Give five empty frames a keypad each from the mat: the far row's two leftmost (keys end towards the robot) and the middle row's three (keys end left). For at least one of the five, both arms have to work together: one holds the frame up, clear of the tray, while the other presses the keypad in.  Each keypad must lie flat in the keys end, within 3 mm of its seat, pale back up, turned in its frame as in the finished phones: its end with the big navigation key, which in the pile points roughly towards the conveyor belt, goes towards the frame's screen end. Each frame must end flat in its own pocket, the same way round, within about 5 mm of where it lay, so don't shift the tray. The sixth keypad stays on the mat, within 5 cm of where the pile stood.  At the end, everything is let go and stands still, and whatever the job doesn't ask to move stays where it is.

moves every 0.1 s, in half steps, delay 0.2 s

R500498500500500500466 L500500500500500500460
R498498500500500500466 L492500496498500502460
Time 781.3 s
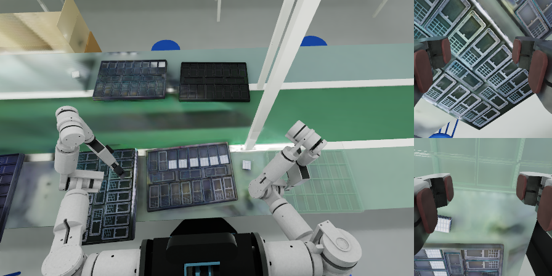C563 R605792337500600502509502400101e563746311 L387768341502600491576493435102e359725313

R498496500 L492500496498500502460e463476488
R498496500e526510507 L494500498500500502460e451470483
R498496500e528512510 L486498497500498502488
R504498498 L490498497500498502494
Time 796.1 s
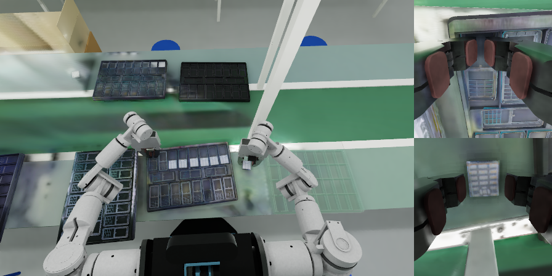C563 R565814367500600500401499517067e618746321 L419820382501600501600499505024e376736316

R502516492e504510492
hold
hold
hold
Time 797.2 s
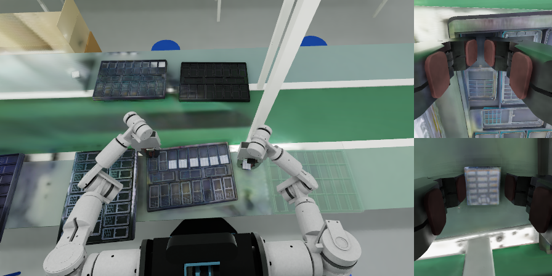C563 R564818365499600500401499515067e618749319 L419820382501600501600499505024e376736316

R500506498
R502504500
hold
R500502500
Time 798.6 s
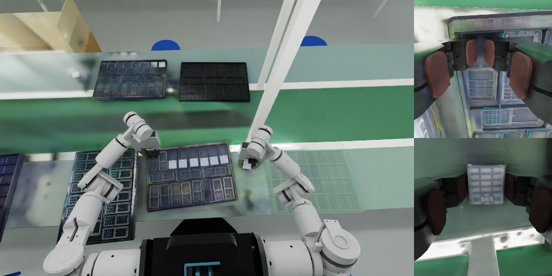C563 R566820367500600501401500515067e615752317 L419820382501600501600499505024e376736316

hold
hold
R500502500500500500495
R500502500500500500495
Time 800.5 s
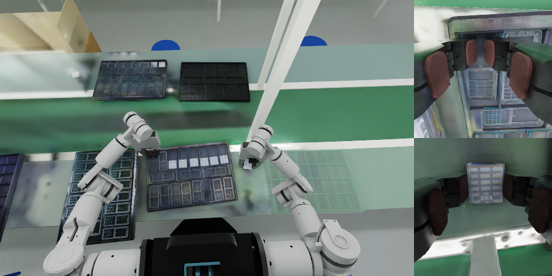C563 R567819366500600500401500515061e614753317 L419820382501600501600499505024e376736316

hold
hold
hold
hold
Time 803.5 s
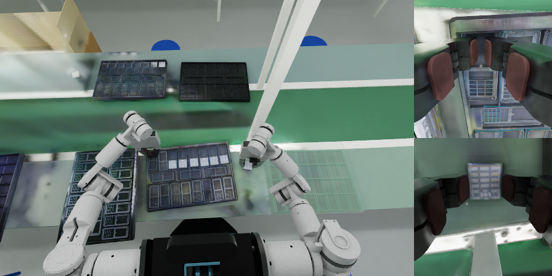C563 R568812365501600500401501515053e611751318 L419818381500600500600500506031e376735316

R492486504 L502480504502500500524
L500488502500500500524
L500490500500500500524
L500490500500500500524
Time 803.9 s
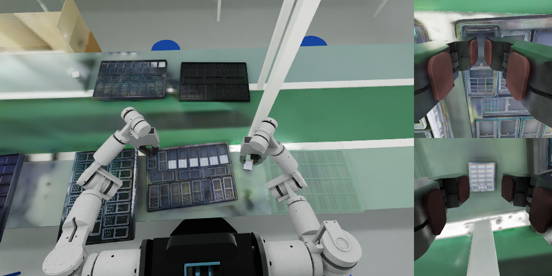C563 R566803366500600501401499515053e607748321 L419811382500600501600500505031e376732318

L500492500500500500525
Re484508495 L500492502500500500525
Re482510495 L500492500500500500524
R496500498 L502494500500500500524
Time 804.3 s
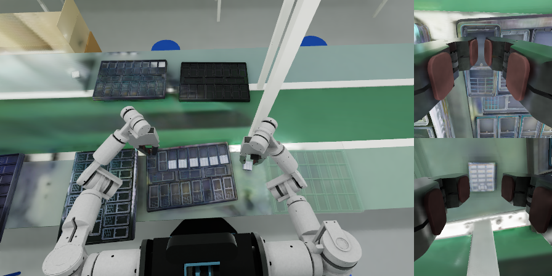C563 R568803366500600501401500515053e607748321 L419809382500600501600500505031e377731318

L500496500500500500524
L500494500500500500524
L500494502500500500524
L500494502500500500524
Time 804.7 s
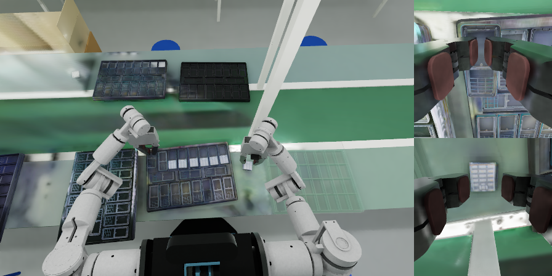C563 R567803366500600501401500515053e605749321 L419808382500600501600500505031e377730318

Re484508495 L502494500500500500524e510506501
Re482508495 L500494500500500500524e510508501
R496500498 L502496500500500498524
L502496500500500500524
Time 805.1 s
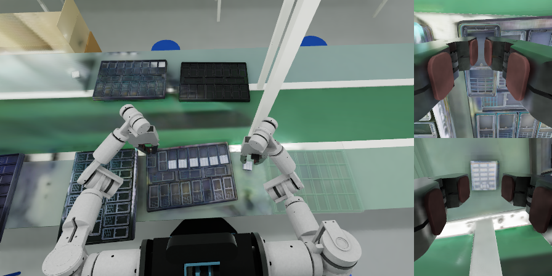C563 R567803366500600501401500515053e604750320 L419806382500600501600500505031e378730319

L500496500500500500524
L500494500500500500524
L500496500500500500524
L502498500500500500524
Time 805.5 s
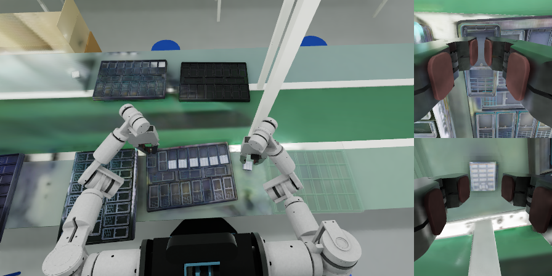C563 R567803366500600501401500515053e603750320 L419806382500600501600500505031e378730319

L500500500500500500524
L500500500500500500524
L500500500500500500524
R500500500500500500523 L500500500500500500524
R500498500500500500523 L500500500500500500524
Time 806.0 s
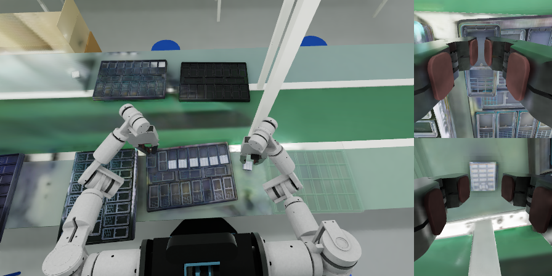C563 R567803366500600501401500515053e603750320 L419806382500600501600500505031e378730319

R500498500500500500506 L500500500500500500524
L500500500500500500524
L500500500500500500524
L500500500500500500524
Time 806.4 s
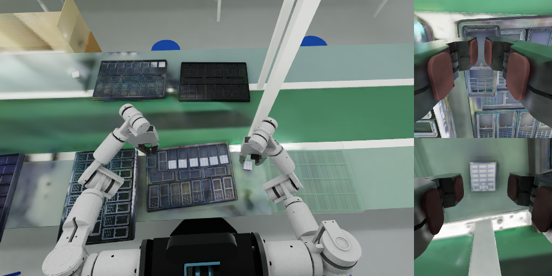C563 R567803366500600501401500515075e604750320 L419806382500600501600500505031e378730319

L500500500500500500524
L500500500500500500524
R500508508502500500500e522496501 L500500500500500500524
R495534510e566488504 L500500500500500500524
R502560494e596480501 L500500500500500500524
R513556483498502498500e582484499 L500500500500500500524
R515526489e536492498 L500500500500500500524
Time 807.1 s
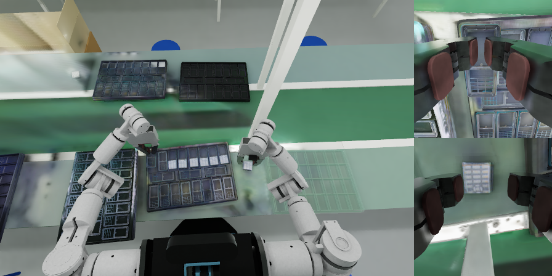C563 R564810365498600501401498515074e611748320 L419806382500600501600500505031e378730319

R506504498 L500500500500500500524
L500500500500500500524
L500500500500500500524
L500500500500500500524
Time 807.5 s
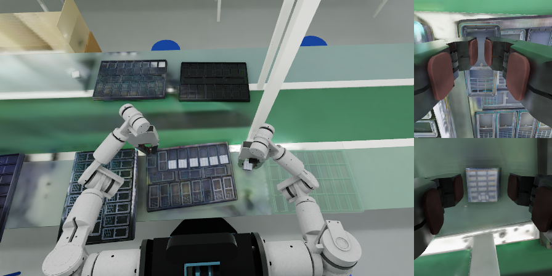C563 R566814364500600500401500516074e619747320 L419806382500600501600500505031e378730319

R500508502e502502498 L500500500500500500524
R502524504e504508494 L500500500500500500524
R502528504e504510492 L500500500500500500524
R502516500e500506496 L500500500500500500524
L500500500500500500524
L500500500500500500524
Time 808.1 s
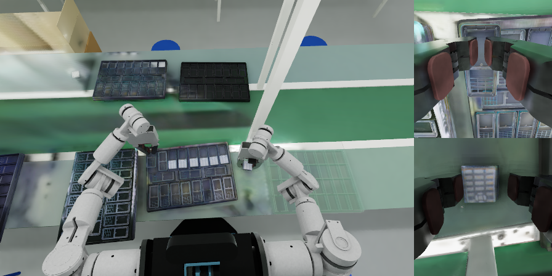C563 R565817365499600501401499516074e619748319 L419806382500600501600500505031e378730319

L500500500500500500524
L500500500500500500524
L500500500500500500524
R500504500 L500500500500500500524
R502506500 L500500500500500500524
R502504500 L500500500500500500524
R502504500e484516493 L500500500500500500524
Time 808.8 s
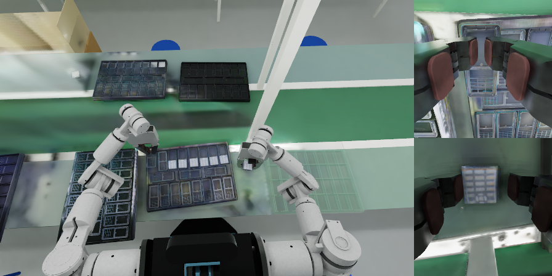C563 R566818365499600501401499515074e619749319 L419806382500600501600500505031e378730319

R502504500e482518491 L500500500500500500524
R498506496 L500500500500500500524
R500504498 L500500500500500500524
R502504500 L500500500500500500524
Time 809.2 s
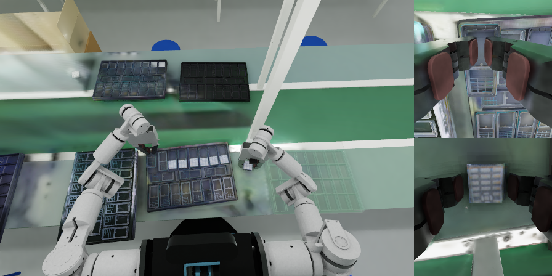C563 R568819365500600501401500516074e618751318 L419806382500600501600500505031e378730319

R502504500 L500500500500500500524
R502504500e488510495 L500500500500500500524
Re486512495 L500500500500500500524
R496502498 L500500500500500500524
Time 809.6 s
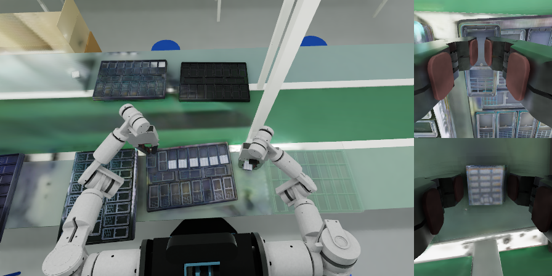C563 R568820366500600501401500516074e618752317 L419806382500600501600500505031e378730319

R500500500 L500500500500500500524
L500500500500500500524
L500500500500500500524
L500500500500500500524
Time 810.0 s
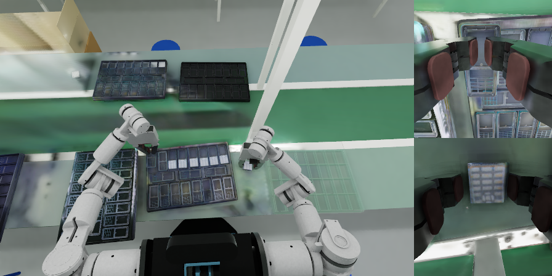C563 R568820366500600501401500516074e617753316 L419806382500600501600500505031e378730319

R500502500500500500489 L500500500500500500524
R500502500500500500489 L500500500500500500524
L500500500500500500524
L500500500500500500524
L500500500500500500524
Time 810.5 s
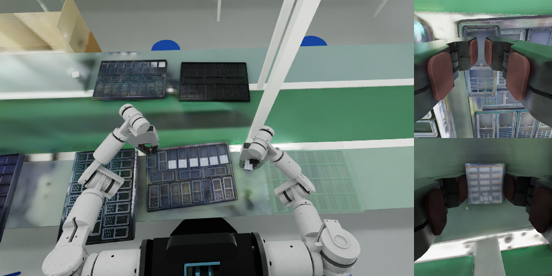C563 R568820365500600501401500516062e617753316 L419806382500600501600500505031e378730319

Re492506498 L500500500500500500524
Re492506496 L500500500500500500524
L500500500500500500524
L500500500500500500524
L500500500500500500524
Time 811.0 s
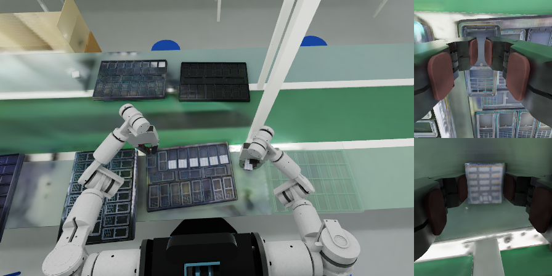C563 R568820366500600501401500516062e616753316 L419806382500600501600500505031e378730319

R500494500 L500500500500500500524
R500488500 L500500500500500500524
R502492502 L500500500500500500524
L500500500500500500524
L500500500500500500524
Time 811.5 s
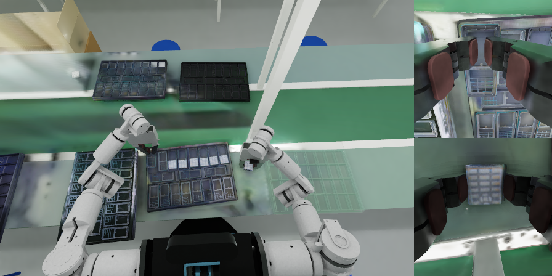C563 R568819365500600501401500516062e616753316 L419806382500600501600500505031e378730319

L500500500500500500524
R498498500 L500500500500500500524
R496498498 L500500500500500500524
R496498498 L500500500500500500524
L500500500500500500524
L500500500500500500524
L500500500500500500524
